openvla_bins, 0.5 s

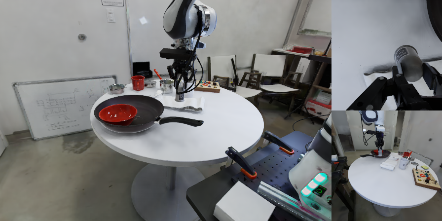R 67 -107 771, -3 88 48, -90 -23 37, 34. Camera 417, 3 -88 -47

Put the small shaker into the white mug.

154 56 197 129 121 124 0
